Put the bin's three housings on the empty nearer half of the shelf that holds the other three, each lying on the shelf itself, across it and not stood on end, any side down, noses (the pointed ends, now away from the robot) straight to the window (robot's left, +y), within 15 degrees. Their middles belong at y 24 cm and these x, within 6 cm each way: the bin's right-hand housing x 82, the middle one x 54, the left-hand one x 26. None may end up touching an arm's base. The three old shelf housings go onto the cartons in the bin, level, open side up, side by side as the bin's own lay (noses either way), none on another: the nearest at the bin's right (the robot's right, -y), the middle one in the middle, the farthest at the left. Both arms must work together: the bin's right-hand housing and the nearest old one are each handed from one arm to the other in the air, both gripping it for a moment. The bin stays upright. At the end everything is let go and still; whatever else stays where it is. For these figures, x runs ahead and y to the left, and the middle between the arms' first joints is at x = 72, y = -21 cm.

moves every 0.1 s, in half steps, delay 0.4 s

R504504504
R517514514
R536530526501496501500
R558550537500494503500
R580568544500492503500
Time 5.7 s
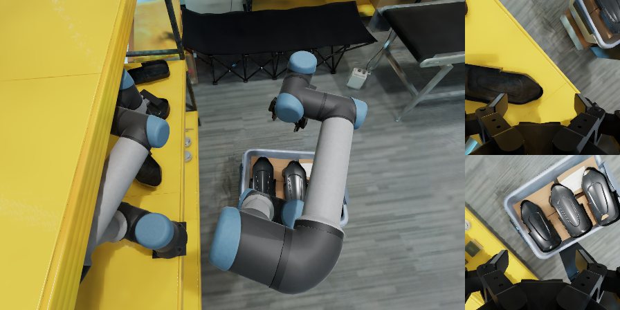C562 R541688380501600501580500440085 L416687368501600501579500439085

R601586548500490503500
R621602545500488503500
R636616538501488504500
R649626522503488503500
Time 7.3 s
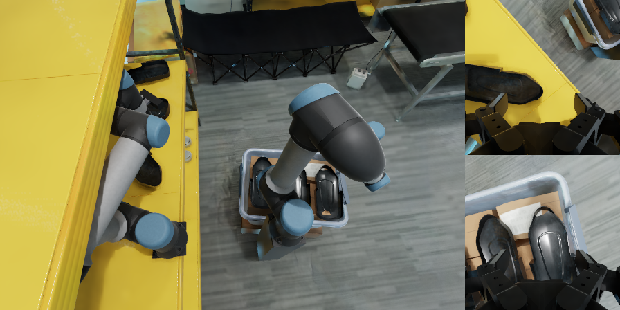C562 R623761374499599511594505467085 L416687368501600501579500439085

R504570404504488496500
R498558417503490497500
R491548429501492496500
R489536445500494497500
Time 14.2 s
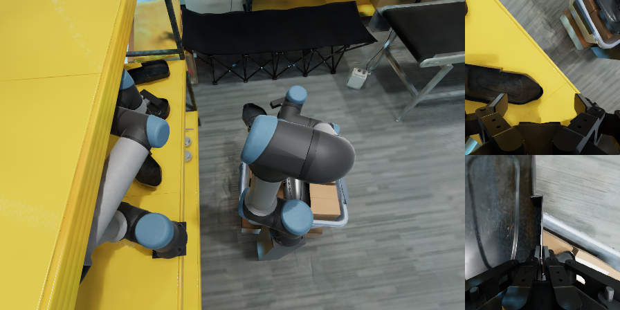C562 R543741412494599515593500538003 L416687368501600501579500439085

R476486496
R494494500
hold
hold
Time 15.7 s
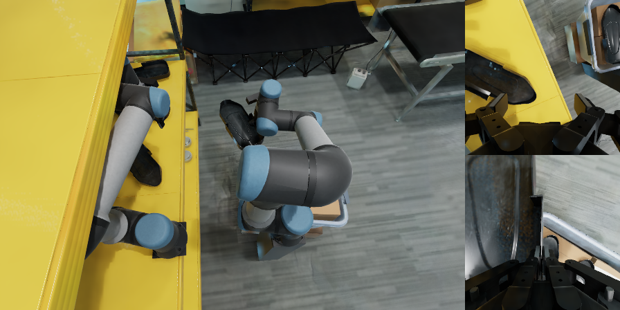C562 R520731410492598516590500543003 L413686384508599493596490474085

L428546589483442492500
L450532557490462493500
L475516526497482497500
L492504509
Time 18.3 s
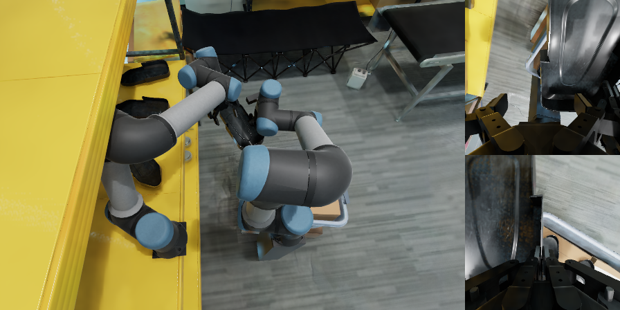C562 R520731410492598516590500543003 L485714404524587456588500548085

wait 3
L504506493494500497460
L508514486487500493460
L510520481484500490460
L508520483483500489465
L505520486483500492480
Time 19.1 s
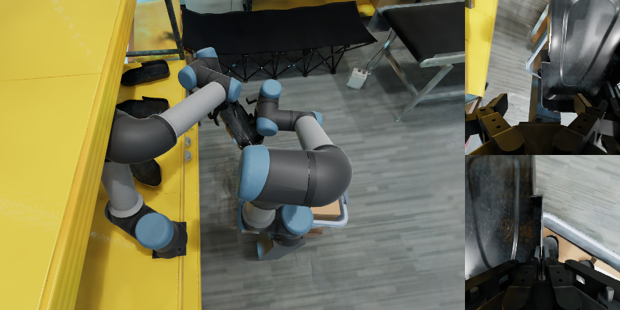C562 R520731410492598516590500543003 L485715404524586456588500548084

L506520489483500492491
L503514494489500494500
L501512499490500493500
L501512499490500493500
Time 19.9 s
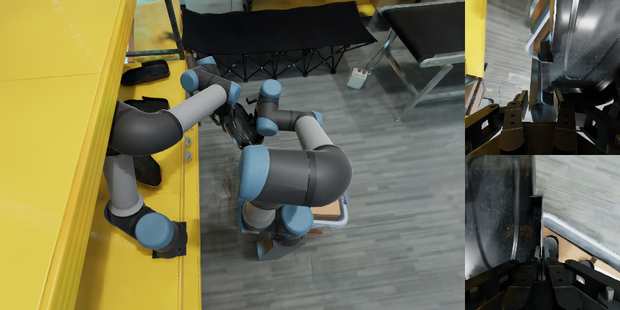C562 R520731410492598516590500543003 L488722399531575441588501547034

L500510503
L499510501
L500510500
L500510500
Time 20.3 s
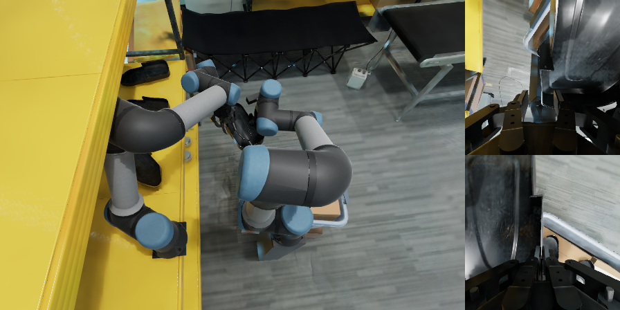C562 R520731410492598516590500543003 L488724398533572438588500547034

L500508500
L499508501
L499508501
L500506500
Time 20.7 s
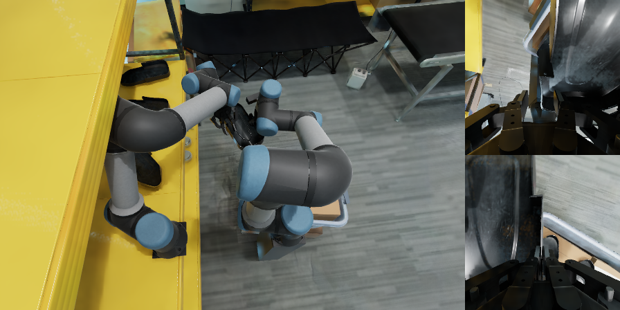C562 R520731410492598516590500543003 L488726398533572439588500547034

L500504500497500500483
L500504500497500500483
L499504501500500500484
L500504503
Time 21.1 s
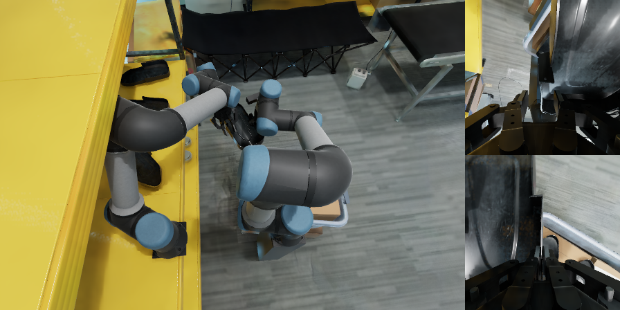C562 R520731410492598516590500543003 L488728398533572439588500547034

L500504503
L500504503
hold
L499504501500500500490
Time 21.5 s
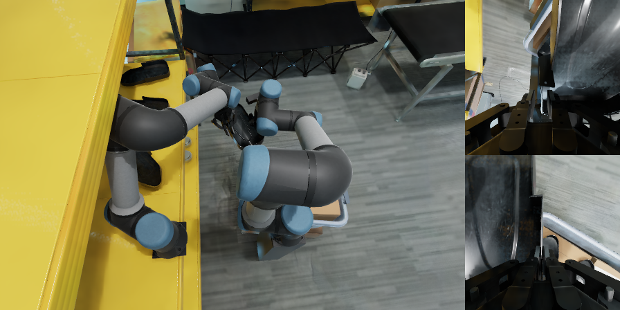C562 R520731410492598516590500543003 L488729398533571438588501547017

L500504500500500500490
L499504501500500500491
L499504501500500500492
L499502501500500500493
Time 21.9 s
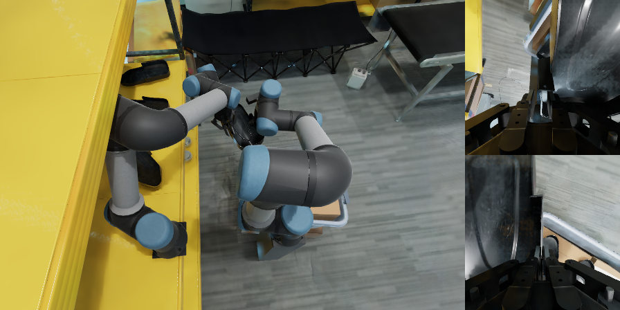C562 R520731410492598516590500543003 L488729398533571438588500547017

L499502501500500500493
hold
hold
hold
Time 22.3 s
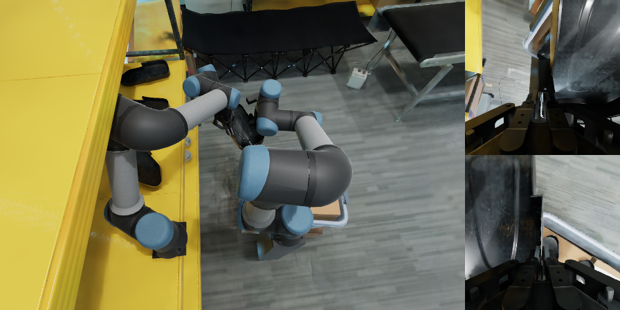C562 R520731410492598516590500543003 L488730398533571438588500547006

R500500500500500500531
R500500500500500500531
R501492501500498500530
R500482500500498500519
R501462499500496500507
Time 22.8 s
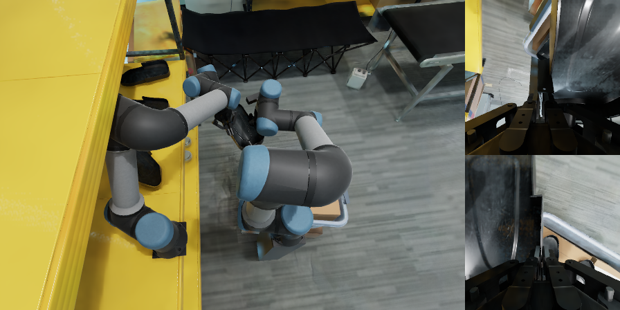C562 R520731410492598516590500543003 L488730398533571438588500547004

R503448497
R503426497500492500500
R503414497500492500500
R500440497500492500500
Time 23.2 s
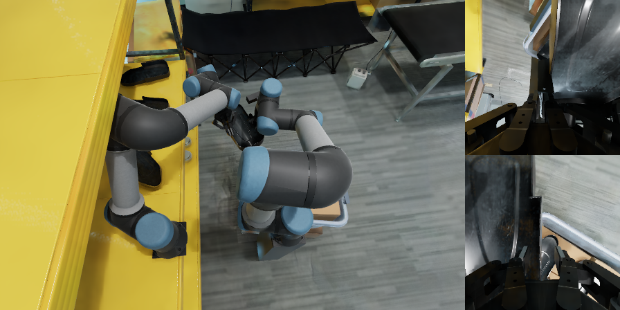C562 R520729410492598516590500544034 L488730398533571438588501547004

R501474499
hold
hold
hold
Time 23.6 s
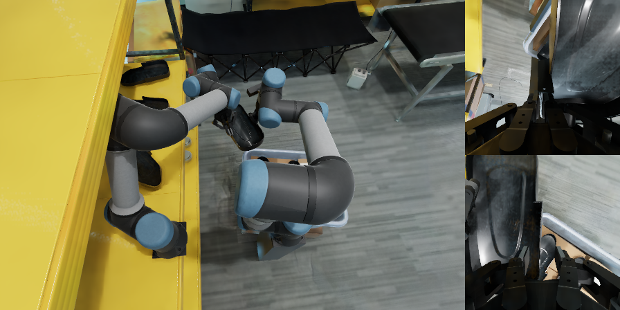C562 R521716409492598516588500547034 L488730398533571438588501547004

hold
L487498504
L448498511500492500496
L393498518501484499496
L333498519501474499496
L287496510503468500496
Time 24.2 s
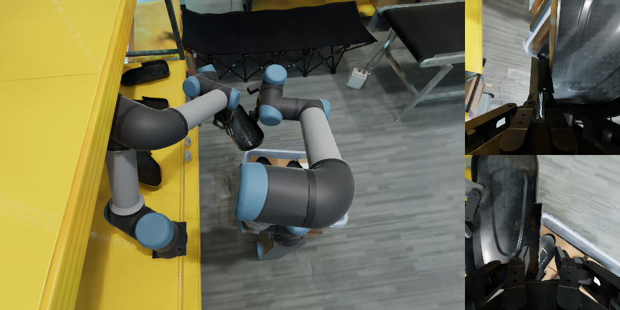C562 R521715409492598516588500548034 L488730398533571438588501547004

L254496489501462501496
L235496459501458501496
L233498427500456500496
L244498396500454500496
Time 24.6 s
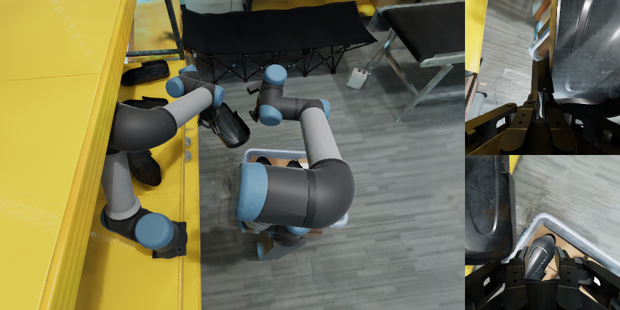C562 R521715409492598515588500548034 L467731401540571442583500557004

L266500370500454500496
L296500354500456500496
L333502348500460497496
L369502353500464497496
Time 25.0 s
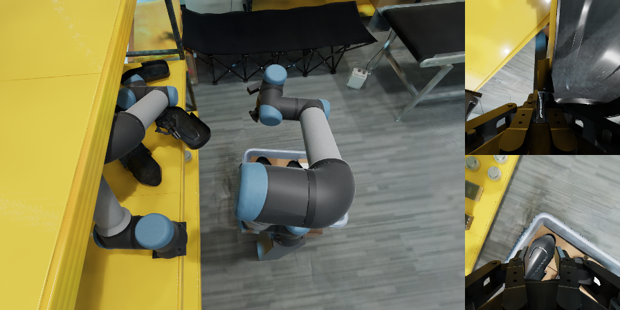C562 R521715409492598515588500548034 L420730393553572454565500576004

L405502368501470499496
L436502396500478500496
L467500434500486500496
L487500470500494500496
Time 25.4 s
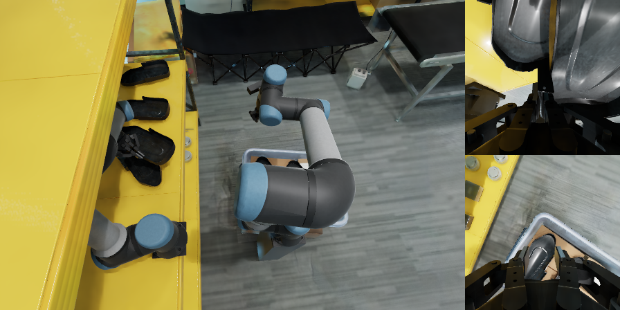C562 R521715409492598515588500548034 L384731368564571470542500591004

L498498490
L501500499
hold
hold
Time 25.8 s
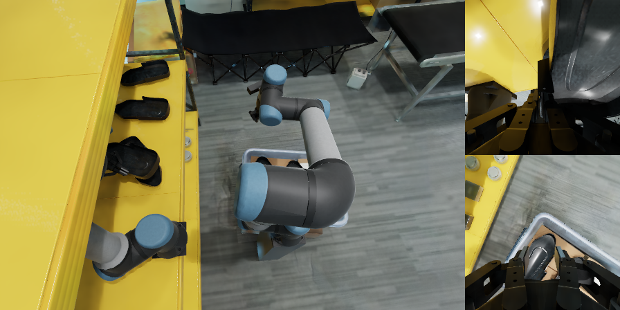C562 R521715409492598515588500548034 L373731351568570479530500595004

L494504486500496500496
L480514449500488500496
L462526399500478500496
L457538352500470500496
L465544326500464500496
L485546321500462500496
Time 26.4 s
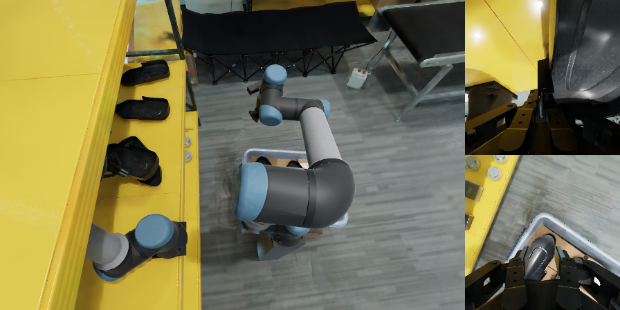C562 R521715409492598515588500548034 L372732349568571480528500596004

L505542334500464500496
L518534367500470500496
L519522415501480501496
L511510463501490501496
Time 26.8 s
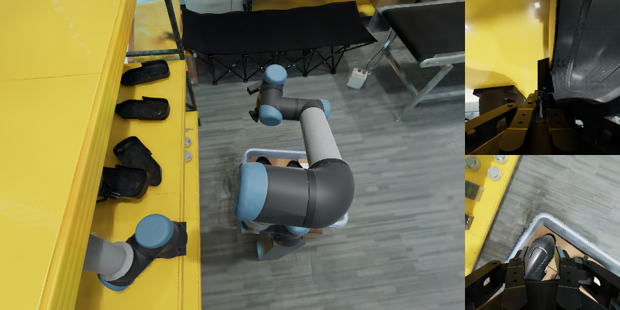C562 R521715409492598515588500548034 L366739323571570493510500600004

L503502491
hold
hold
hold
